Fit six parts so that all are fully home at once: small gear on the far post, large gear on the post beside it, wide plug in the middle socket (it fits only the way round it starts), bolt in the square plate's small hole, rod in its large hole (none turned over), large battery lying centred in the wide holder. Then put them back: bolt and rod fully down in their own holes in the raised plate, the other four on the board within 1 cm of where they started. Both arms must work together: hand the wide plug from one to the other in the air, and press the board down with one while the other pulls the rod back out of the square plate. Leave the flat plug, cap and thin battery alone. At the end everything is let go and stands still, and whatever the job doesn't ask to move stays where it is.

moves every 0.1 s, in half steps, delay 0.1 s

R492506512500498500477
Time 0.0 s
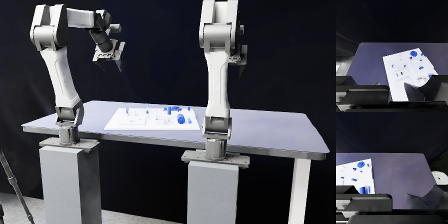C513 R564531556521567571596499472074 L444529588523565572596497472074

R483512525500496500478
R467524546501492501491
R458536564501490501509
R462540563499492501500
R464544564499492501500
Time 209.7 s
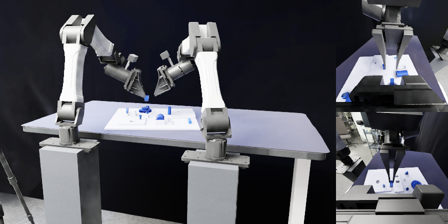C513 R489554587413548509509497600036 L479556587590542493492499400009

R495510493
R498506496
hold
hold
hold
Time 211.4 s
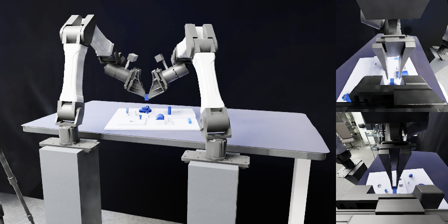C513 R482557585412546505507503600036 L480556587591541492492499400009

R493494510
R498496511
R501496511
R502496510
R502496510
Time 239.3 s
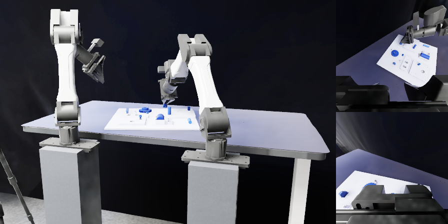C513 R499573624477546586597501525012 L426543605567565536549498413075

R501536493
R501518496
hold
hold
hold
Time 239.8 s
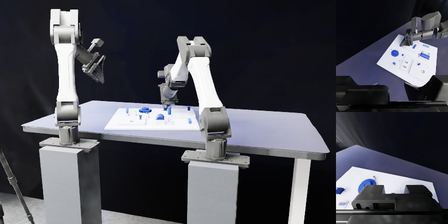C513 R499578623478549585597501525012 L426543605567565536549498413075

R499498501500500500526
R499498501500500500526
R499498501500500500523
hold
hold
hold
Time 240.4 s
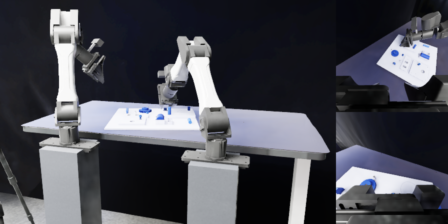C513 R499578623478549585597501525037 L426543605567565536549498413075

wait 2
R500484500
R503472500
R489448498497498500500
R474422496496496499500
R446420497494490497515
R422432491493486496515
R414454482490484496507
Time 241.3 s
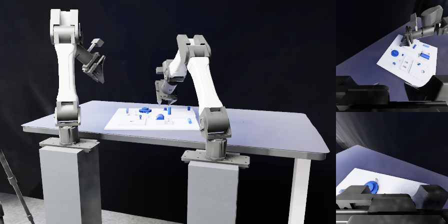C513 R494570624475551582596501528054 L426543605567565536549498413075

R421484474484484494500
R441514473480488493500
R458530478478490491500
R473534479481494491500
R481530483485494492500
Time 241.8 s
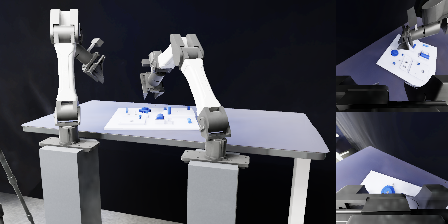C513 R480567622469556577593501536052 L426543605567565536549498413075

R484522485491496495500
R482516490494496497500
R480512493497496497500
R483510495
R486510498
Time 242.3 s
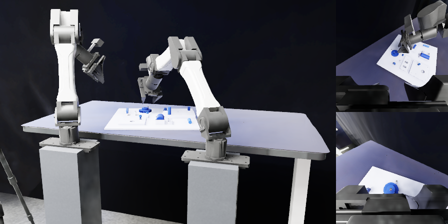C513 R478571620469560574593501538052 L426543605567565536549498413075

R490510499
R493506499
R494502500
R494500500
R494498500
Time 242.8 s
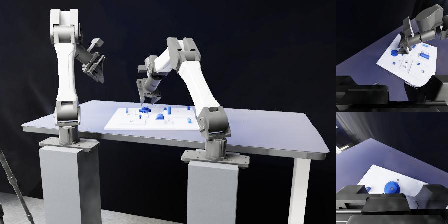C513 R477573620469560573592501538052 L426543605567565536549498413075

R494498500
R494498500
hold
hold
hold
hold
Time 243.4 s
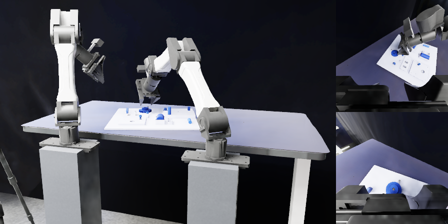C513 R476573620468560573592501539052 L426543605567565536549498413075

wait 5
R500506508
R501512517
R498514523
R498512523499502499500
R498504517
R501502511
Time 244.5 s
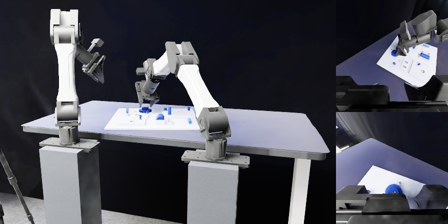C513 R475576624468559574592501539052 L426543605567565536549498413075

R503508508
R503510503
R503514500
R504514498
R504508498
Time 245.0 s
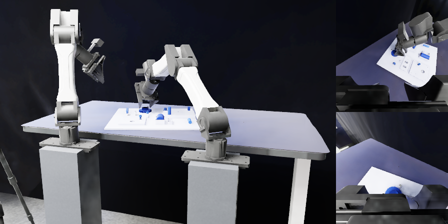C513 R474578625468559574592501539052 L426543605567565536549498413075

R504504498
hold
R503498500
hold
R503498500
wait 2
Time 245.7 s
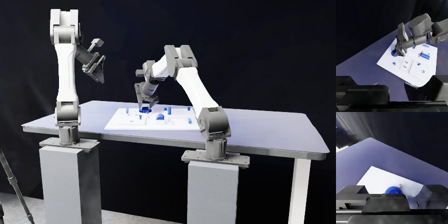C513 R474578625468560574592501539052 L426543605567565536549498413075

R503502497
R503504497
R503502500
hold
hold
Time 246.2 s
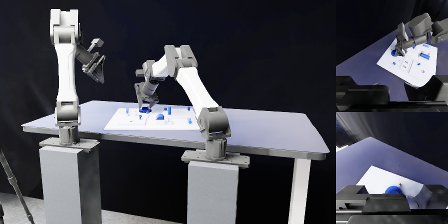C513 R474578624469561573592501539052 L426543605567565536549498413075

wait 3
R501498501501500501477
R501498501500500500477
R501498501500500500489
hold
hold
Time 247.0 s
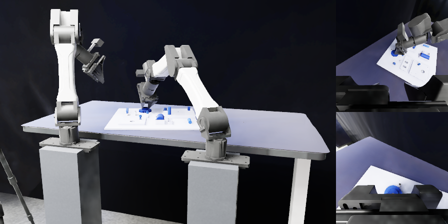C513 R475578625469561573592500538031 L426543605567565536549498413075

hold
R500500500501500501469
R500500500501500501469
R500500500500500500471
R500500500500500500471
R500500500500500500471
R497494500
R494488500
R493480502
R493474502
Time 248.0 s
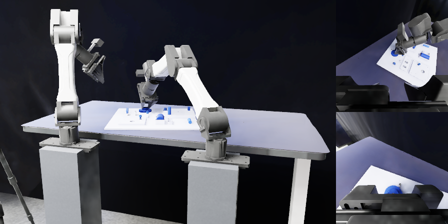C513 R474577625469561573592501539029 L426543605567565536549498413075

R494472500
R494474500
R494470500
R494466500
R497448500
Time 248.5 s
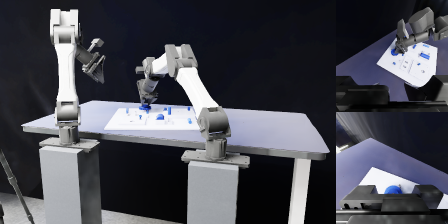C513 R474574625469561573592501539029 L426543605567565536549498413075

R501432501
R531438504500506500490
R561454507500512500490
R584474503496514499490
R596476504497518500490
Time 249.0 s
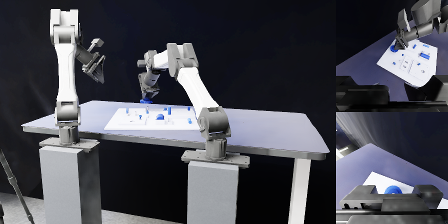C513 R480569627472561574594501535029 L426543605567565536549498413075

R595462505501518501490
R587446505506516503490
R551434506510510504490
R550434510513510504490
R556438513513512504490
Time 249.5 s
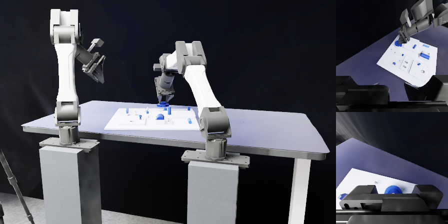C513 R498571629481565574597501525029 L426543605567565536549498413075

R563444514511512502490
R567458515511514502490
R559466513511512502490
R543472509511508502490
R519464506511504502490
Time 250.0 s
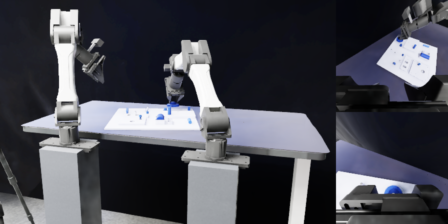C513 R511574630487565575599500517029 L426543605567565536549498413075

R503462508513502504490
R496462510513500504490
R496468507513500504490
R497472506511500502490
R499476504509500502490
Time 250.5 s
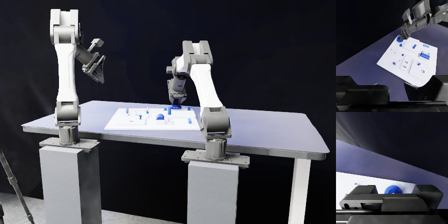C513 R512576631487564576599500516029 L426543605567565536549498413075

R497474506509500502490
R498474509511500502490
R499478507510500501490
R500480503509500502490
R499474504507500501490
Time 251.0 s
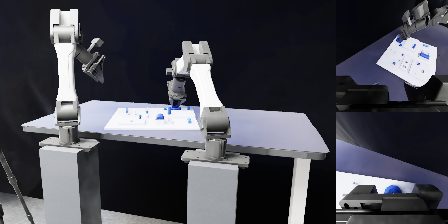C513 R512578631487563576599500516029 L426543605567565536549498413075

R499472504507500501490
R499468504507500501490
R499468504507500501490
R499470504507500501490
R500472503507500501490
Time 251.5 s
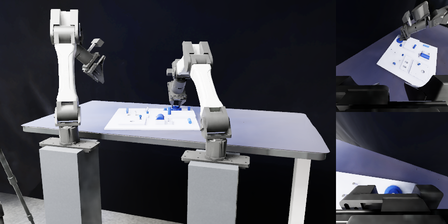C513 R512577631487563577599500516029 L426543605567565536549498413075

R499474501
R499478501
R500484503
R500496500
R499506499
